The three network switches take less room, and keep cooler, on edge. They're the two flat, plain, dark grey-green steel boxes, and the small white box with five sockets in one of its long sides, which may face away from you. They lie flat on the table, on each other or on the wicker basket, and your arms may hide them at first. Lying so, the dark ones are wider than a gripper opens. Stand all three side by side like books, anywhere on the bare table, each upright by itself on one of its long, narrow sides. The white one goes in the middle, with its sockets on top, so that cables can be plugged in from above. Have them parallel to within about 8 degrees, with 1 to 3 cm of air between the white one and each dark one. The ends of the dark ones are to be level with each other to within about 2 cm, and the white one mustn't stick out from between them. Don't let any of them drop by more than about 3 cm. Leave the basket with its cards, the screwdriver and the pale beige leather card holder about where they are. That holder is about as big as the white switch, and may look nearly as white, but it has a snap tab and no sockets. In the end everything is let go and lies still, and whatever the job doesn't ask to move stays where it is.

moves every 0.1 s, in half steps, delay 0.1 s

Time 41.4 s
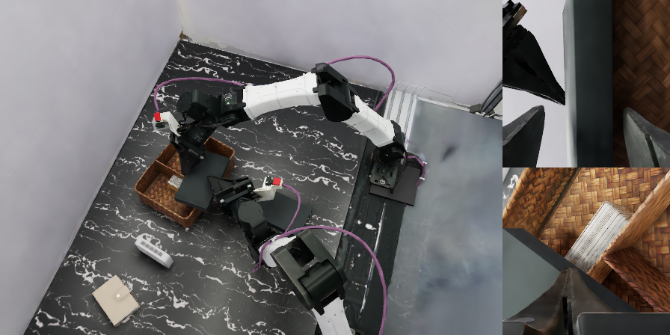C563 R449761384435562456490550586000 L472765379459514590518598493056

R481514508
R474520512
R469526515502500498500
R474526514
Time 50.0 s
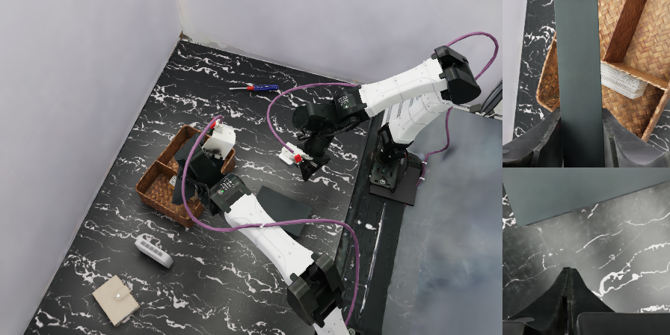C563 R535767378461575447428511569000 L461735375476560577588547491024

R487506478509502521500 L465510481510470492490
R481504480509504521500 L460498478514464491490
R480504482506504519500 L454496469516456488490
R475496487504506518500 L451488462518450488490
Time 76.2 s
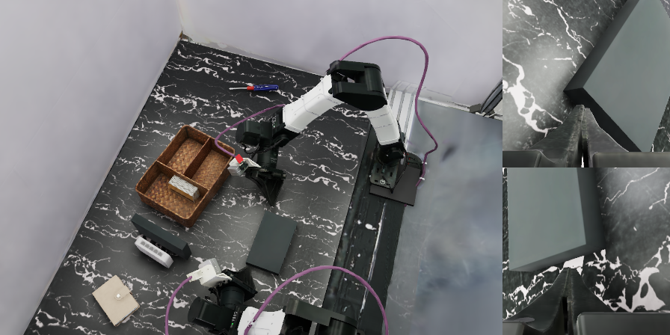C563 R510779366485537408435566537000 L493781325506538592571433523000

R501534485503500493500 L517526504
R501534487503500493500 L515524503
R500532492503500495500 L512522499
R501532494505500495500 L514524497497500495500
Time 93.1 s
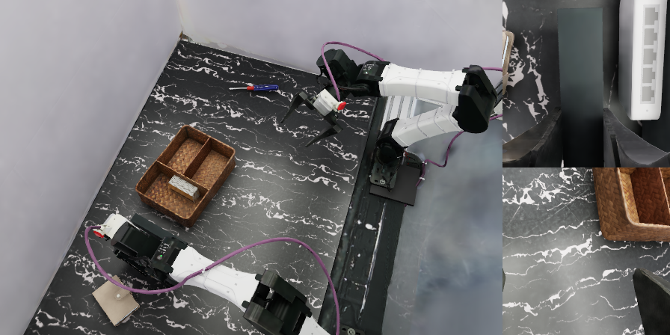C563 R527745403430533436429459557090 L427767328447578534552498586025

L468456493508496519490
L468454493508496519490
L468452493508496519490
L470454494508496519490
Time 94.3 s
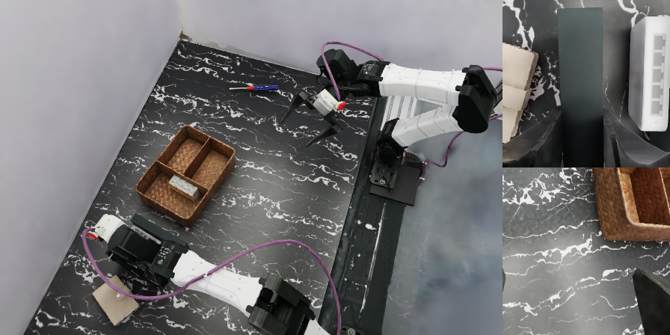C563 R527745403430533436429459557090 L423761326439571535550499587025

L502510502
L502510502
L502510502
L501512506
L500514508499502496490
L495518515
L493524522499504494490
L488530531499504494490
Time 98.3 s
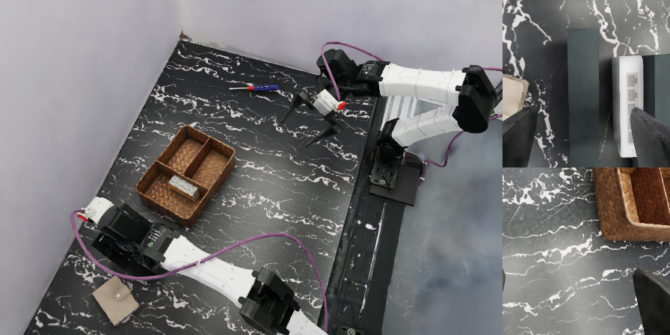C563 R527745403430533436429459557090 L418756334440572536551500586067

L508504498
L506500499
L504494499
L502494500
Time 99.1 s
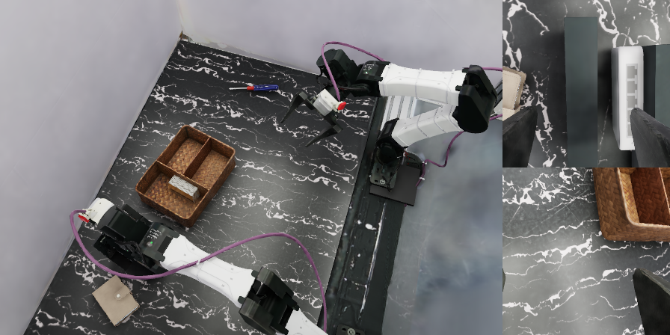C563 R527745403430533436429459557090 L419757334443574535551499586067

L498494500
L498494500
hold
hold
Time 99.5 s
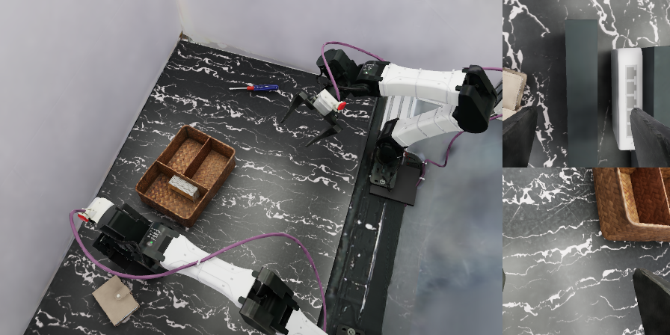C563 R527745403430533436429459557090 L419757334442574535551499586067

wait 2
L510500506500500502495
L519500514500500502495
L540500532501498504487
L558486549503496505490
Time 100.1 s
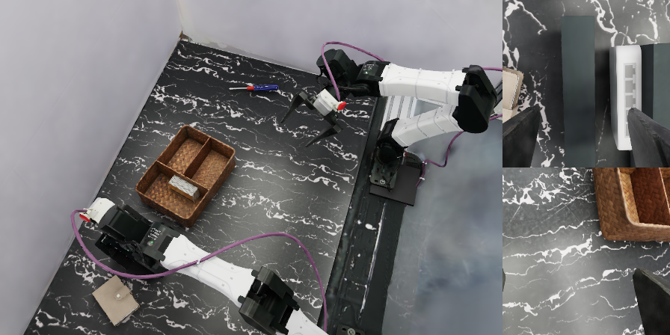C563 R527745403430533436429459557090 L421760335444575534552499586062

L564466558507494513487
L567460561509492512493
L542464544509492512495
L517476523507488515500
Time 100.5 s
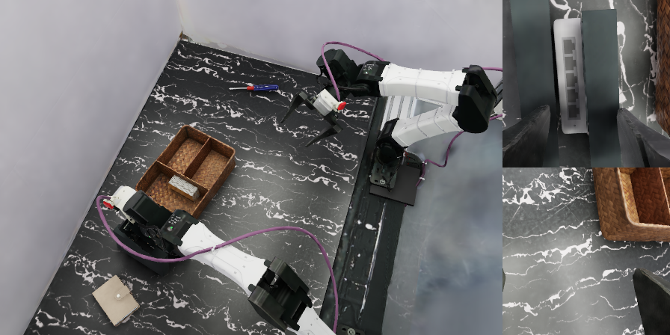C563 R527745403430533436429459557090 L434761346446576535553499585048

L504486507507488513500
L496496493505488513500
L490496494505490513500
L487492495507492513500
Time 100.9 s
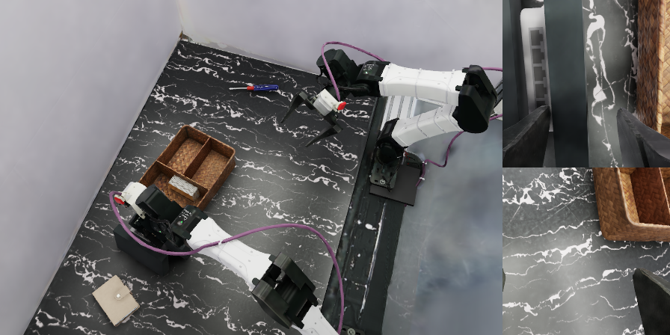C563 R527745403430533436429459557090 L436765346445576534551499586048

L487488499507494513500
L487484499507494513500
L489486496505494513500
L491488496505494511500
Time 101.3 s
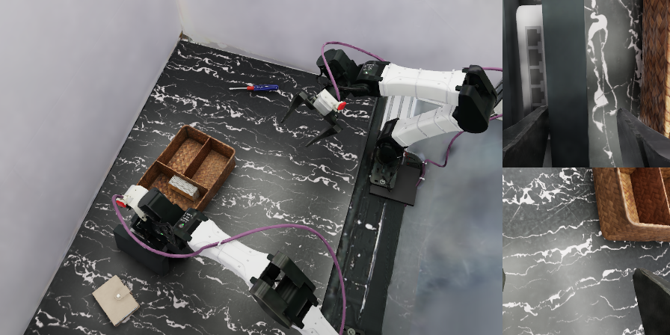C563 R527745403430533436429459557090 L435769347444575534550499586048

L491490496505494511500
L493488495504496509500
L495492495504496507500
L498496492501496506500
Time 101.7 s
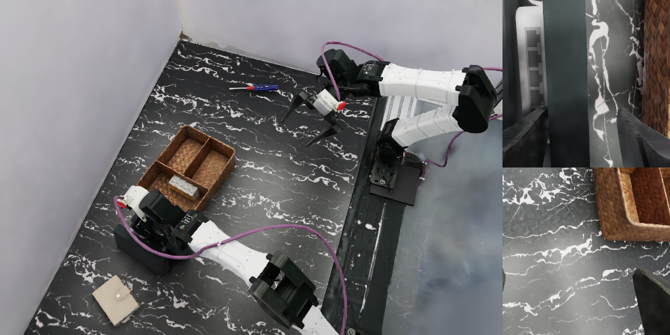C563 R527745403430533436429459557090 L434769347442573535550499587048

L500496492501496506500
L502496491
L504496489
L504496489
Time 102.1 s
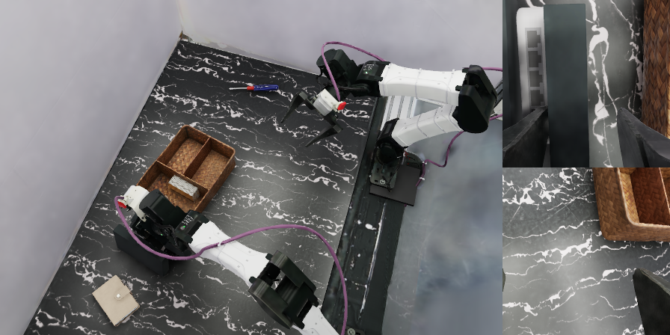C563 R527745403430533436429459557090 L434769347440572536550499587048

L504496489
L504496489
L502496491
L501496496
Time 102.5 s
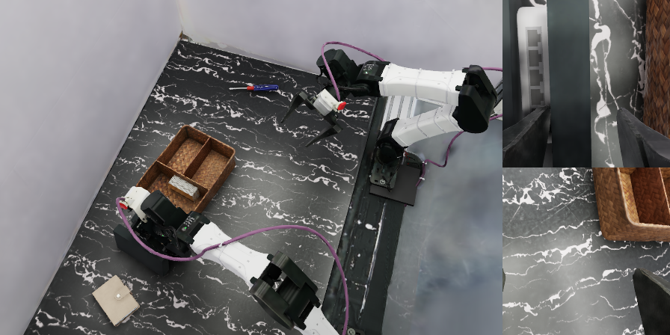C563 R527745403430533436429459557090 L434769347439572535549499587048

L500496498
L498496498
L500496500
hold
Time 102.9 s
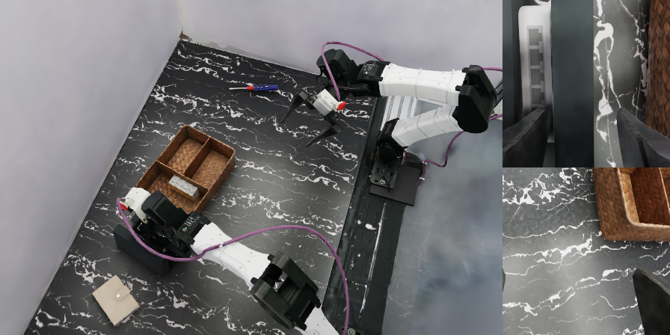C563 R527745403430533436429459557090 L434769346439572534548500587048

L500496500
L500496500
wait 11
L500496500
L500492500
L502482500500500498500
L502474500
L500460500
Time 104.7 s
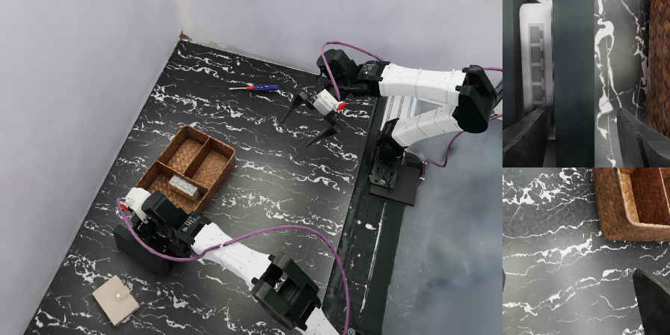C563 R527745403430533436429459557090 L435769345440573533548500587048

L497444503
L491430504
L488426503
L477436491
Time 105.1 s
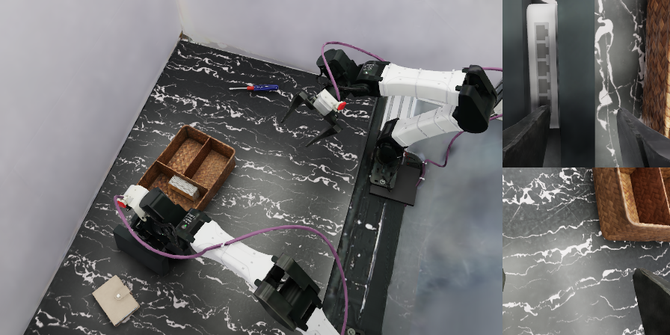C563 R527745403430533436429459557090 L435763345440573533548500587048

L471452478502502502500
L464474467
L458492458
L457500460500506498500
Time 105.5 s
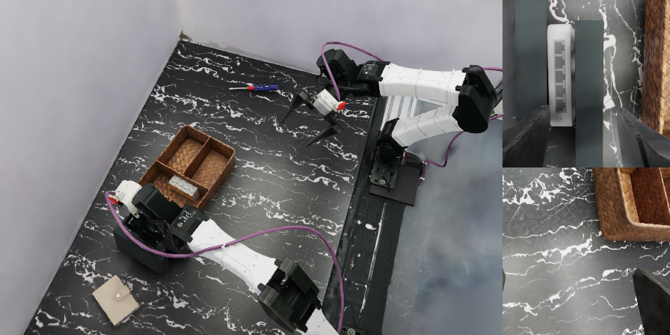C563 R527745403430533436429459557090 L432755343438571534548499588048

L466508477500508498500
L475518489498510498500
L478530495497510497500
L480536494497508495500
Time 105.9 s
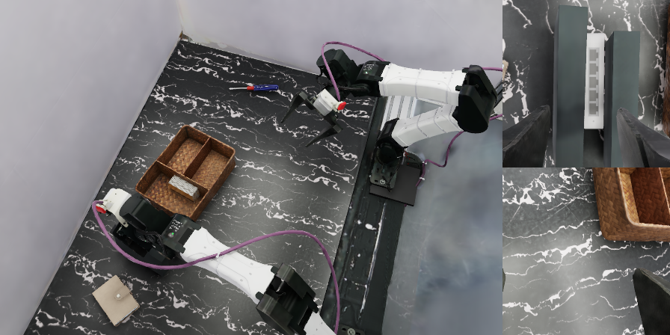C563 R527745403430533436429459557090 L427752338437570534548500588048

L476538491499508494500
L476540491499506494500
L478548495497506495500
L481550498497506495500
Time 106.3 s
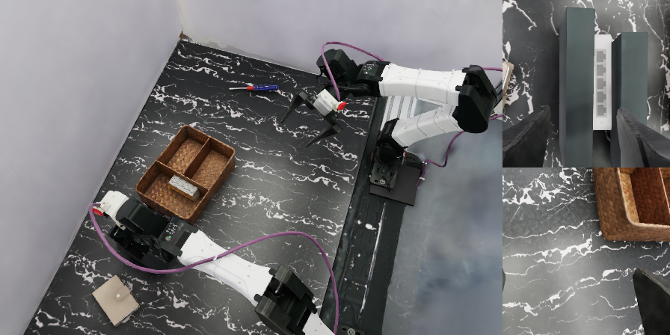C563 R527745403430533436429459557090 L426753336438570535548500588048

L484548501497506497500
L484546503499506496500
L484544503499506496500
L484544503499504496500
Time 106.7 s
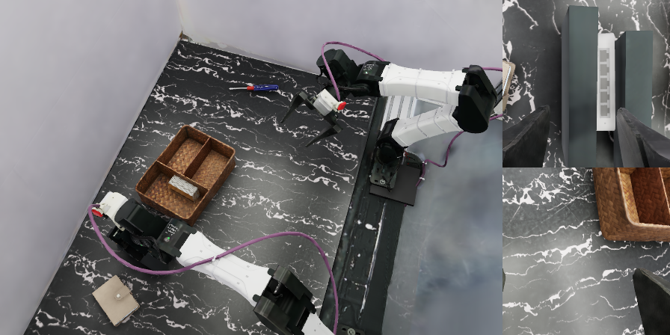C563 R527745403430533436429459557090 L426753336438570535549500587048

L484544503499504496500
L484544501
L486542501
L490528502
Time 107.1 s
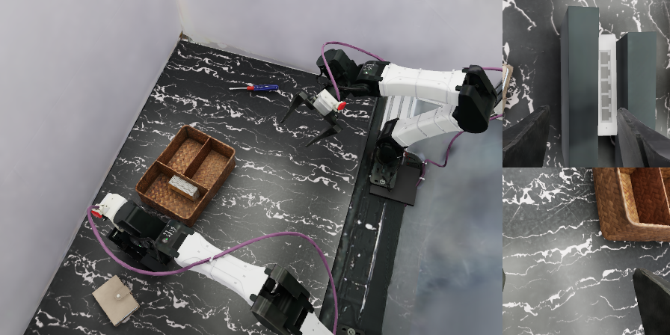C563 R527745403430533436429459557090 L424758336440572535550500587048

L495506503
L499490504
L499486504
L500488502
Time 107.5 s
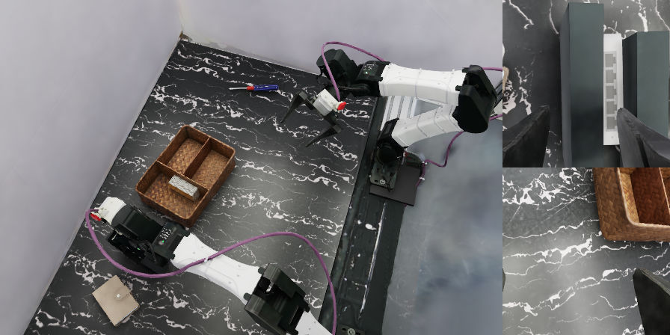C563 R527745403430533436429459557090 L423760336440572536551499586048

L502490502
L502490502
L502490502
L502490502
L502490502
L502492500
L500490500
L500490498
L500492500
L500492498
L500492500
L500492500
L500492500
L500492498
L500492498
L500492498
L500496500
L500504500
L498516500500500502492
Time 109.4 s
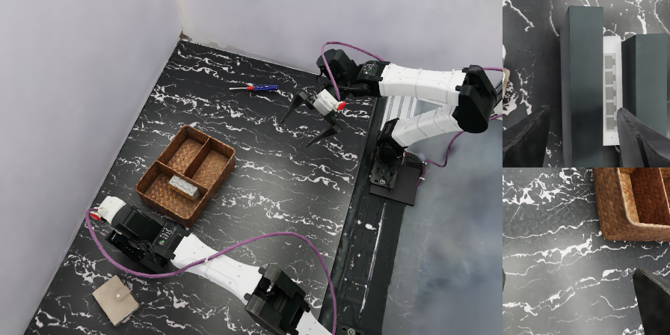C563 R527745403430533436429459557090 L423759336440572536551499586048

L496528501500500502492
L498538500500500502494
L500548500
L500548500
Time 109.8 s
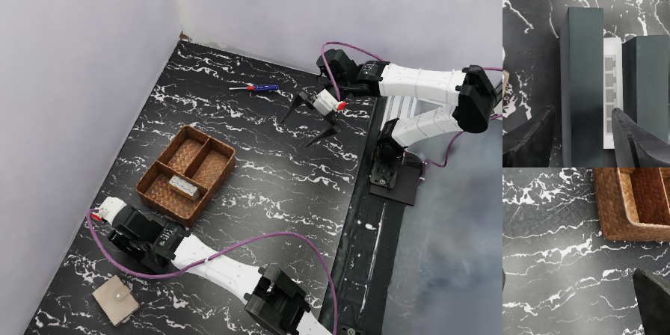C563 R527745403430533436429459557090 L423762336440571536551499586040

L500540500500500498500
L498532500500500500492
L500530500500500500492
L500530498500500498494
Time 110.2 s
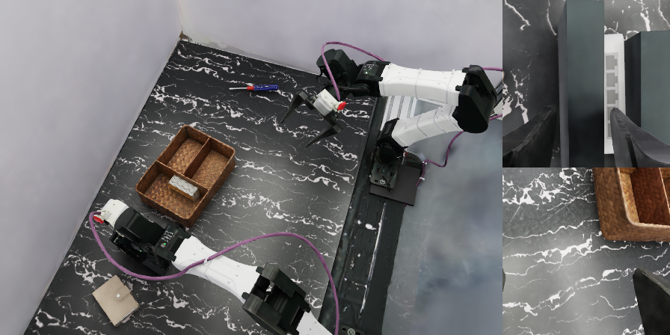C563 R527745403430533436429459557090 L423764337439571536551499586033

L501530496
L498526492
L495526489
L493526485
L492526481
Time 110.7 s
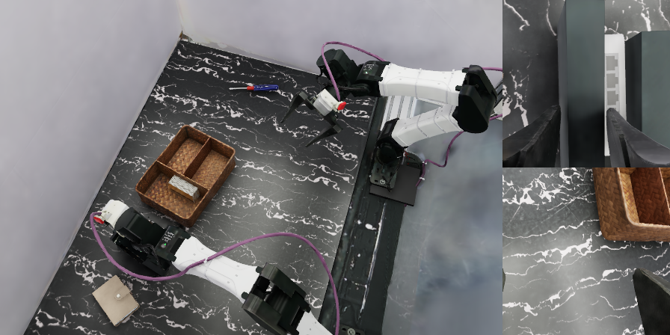C563 R527745403430533436429459557090 L423764336439571536551499586033

L489526480
L489526480
L493526485
L496526491
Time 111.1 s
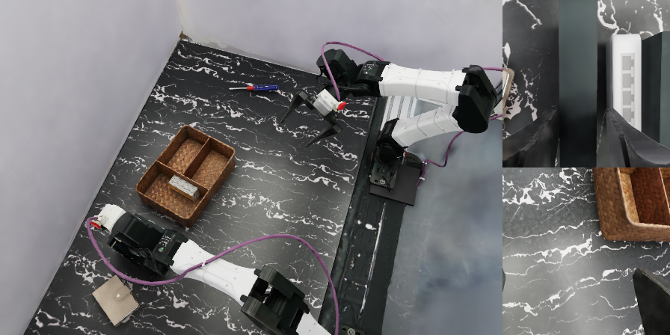C563 R527745403430533436429459557090 L421765333439571535549499587033

L500526498
L500526498
L499526496
L499526496
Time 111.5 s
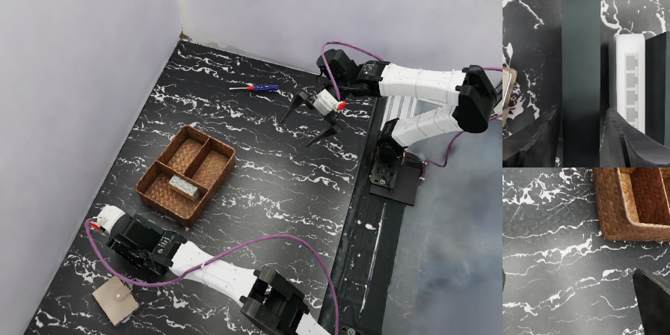C563 R527745403430533436429459557090 L422764333439571535550499587033

L499526496
L501524496
L502522498
L502518500
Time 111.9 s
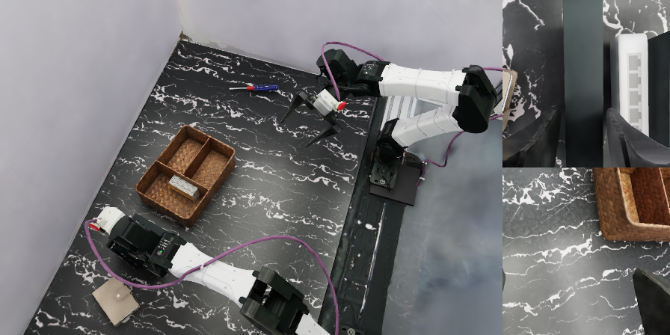C563 R527745403430533436429459557090 L421765333439571536550499586033

L502516502
L500514500
L502514500
L502514500
L502514500
L502510500
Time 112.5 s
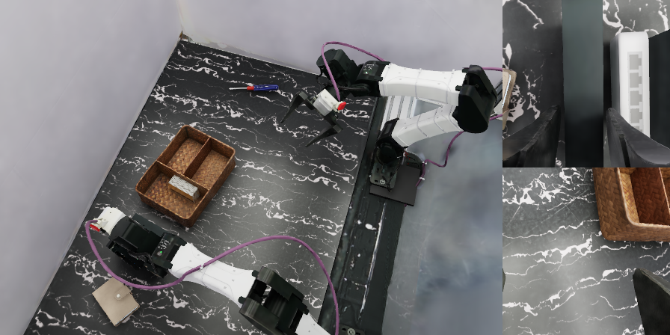C563 R527745403430533436429459557090 L421766333440571536551499586033

L500506500
hold
hold
hold
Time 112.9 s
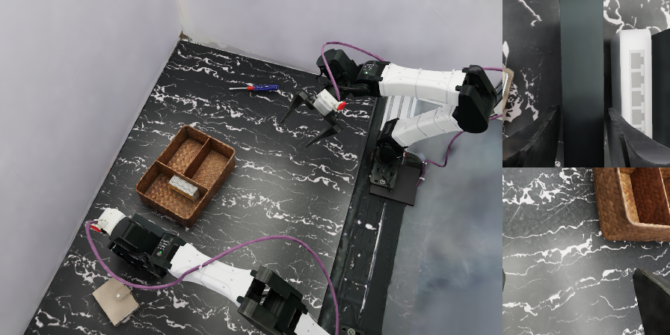C563 R527745403430533436429459557090 L421768333440572536551499586033

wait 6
L500496500500500500505
L500496500500500500505
L500492500500500500514
L500488500500500500511
L502480500500500500508
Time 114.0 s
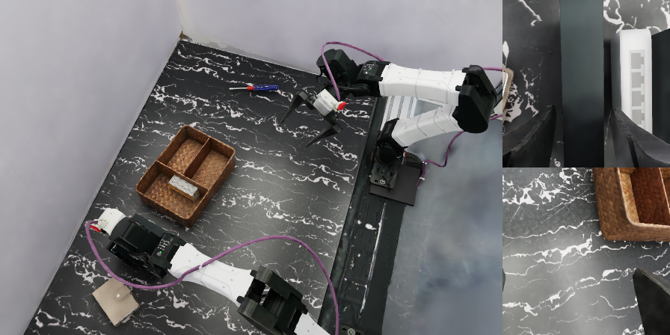C563 R527745403430533436429459557090 L421768333440572536551499586047

L504470499
L503460497498500498500
L505448497
L506438501
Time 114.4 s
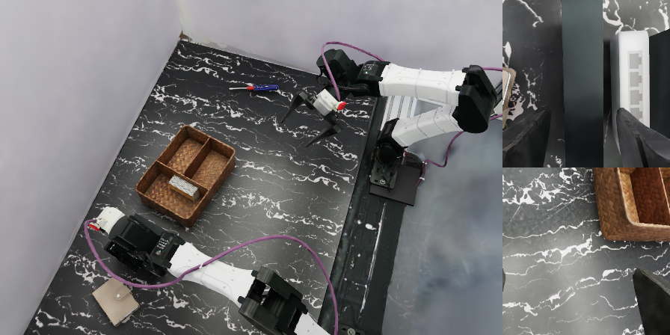C563 R527745403430533436429459557090 L421765333440572536551499586047

L511440504
L526454517497498497500
L537464529
L553482544497496497500
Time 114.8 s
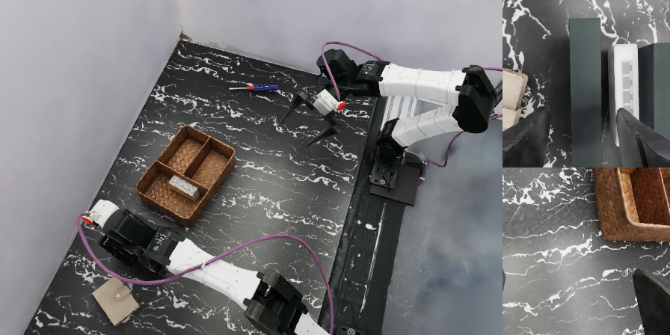C563 R527745403430533436429459557090 L421756334439571536551499586047

L559486553
L554482550
L547484535500492500500
L535478521501490504500
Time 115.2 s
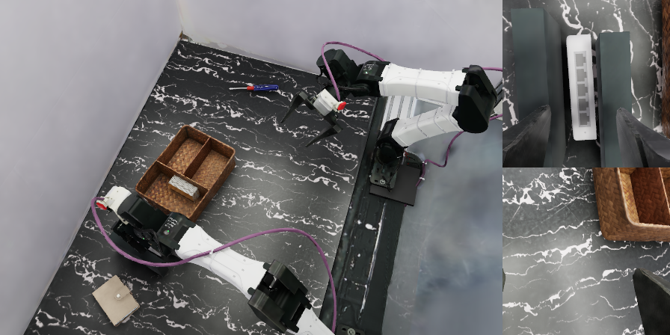C563 R527745403430533436429459557090 L429759343443573536552499585047

L526474515503490505500
L521468512504490507500
L513464512506492509500
L508462508506494511500
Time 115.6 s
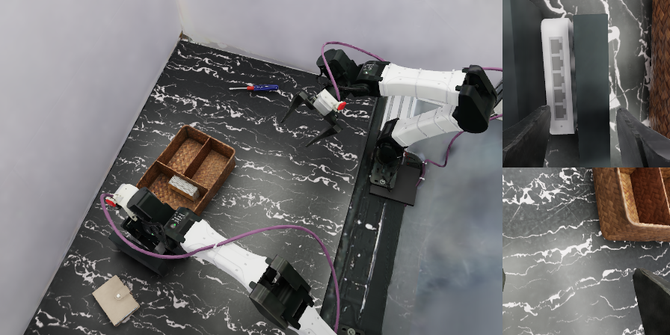C563 R527745403430533436429459557090 L432762345443575534550499586047

L508466507506494511500
L506464507506494511500
L504462507506496511500
L504460509506496511500
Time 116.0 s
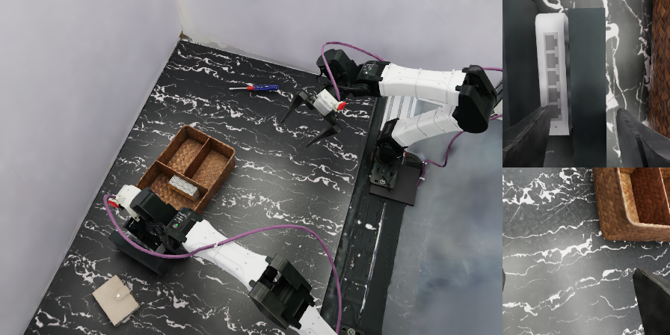C563 R527745403430533436429459557090 L432764345443575533550499587047

L504460507506496511500
L505460505506496509500
L503456505506496509500
L503454505506496511500
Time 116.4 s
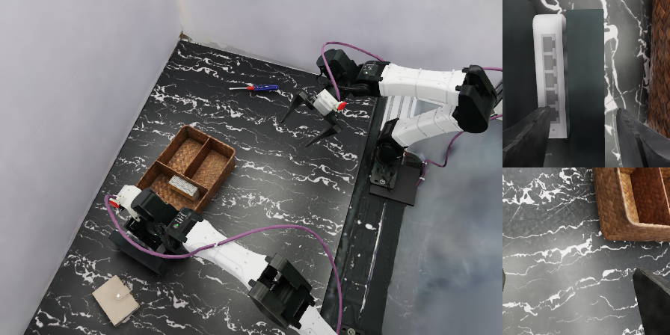C563 R527745403430533436429459557090 L432765345443575533549499587047

L503454505505496511500
L503454505505496511500
L503456505504498509500
L501466504504498507500
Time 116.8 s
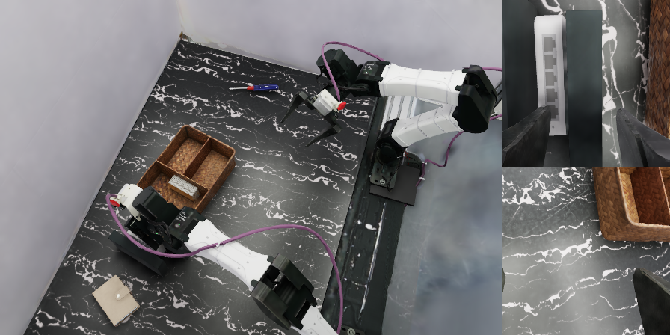C563 R527745403430533436429459557090 L433762346441573533549500587047

L500486498
L499506496
L501518496
L502516498
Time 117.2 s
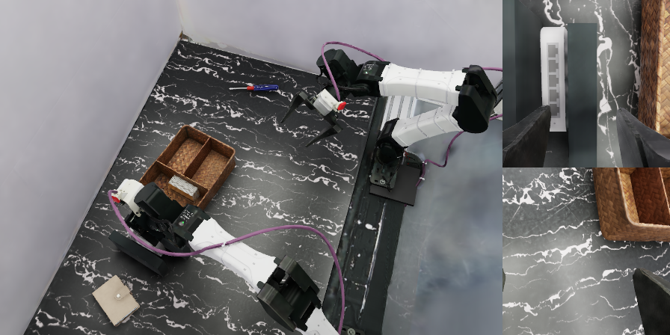C563 R527745403430533436429459557090 L433757346438570534548500588047

L502514498
L502514498
L502512498
L500512500
L500510500
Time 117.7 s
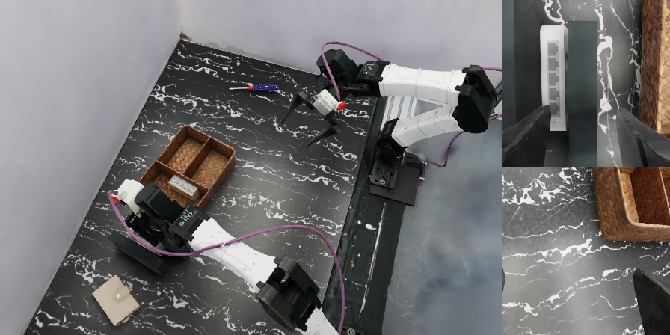C563 R527745403430533436429459557090 L433758346438571534548500588047

L500510500
L500510500
L500510500
L500510500
L500510500
L500508500
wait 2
L500494500
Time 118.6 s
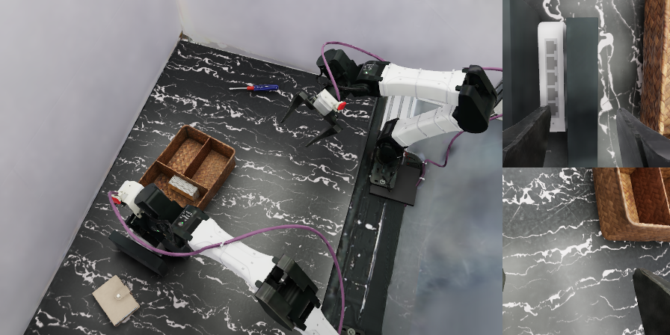C563 R527745403430533436429459557090 L433760346439572534548500588047

L500494500
L498494500
L498498500502500502492
L496504501502500502492
L497514503502500502494
L495526503
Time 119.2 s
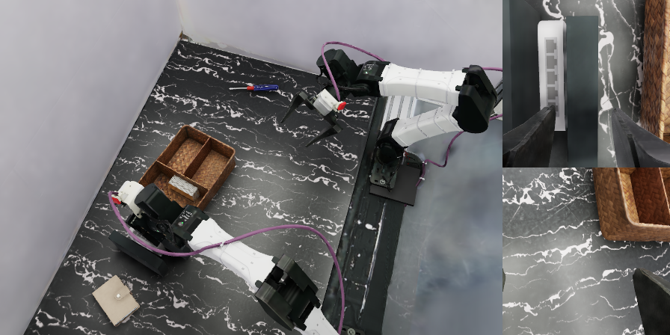C563 R527745403430533436429459557090 L433760346439572533548500588040

L497538503
L497546503
L498546502
L497538503
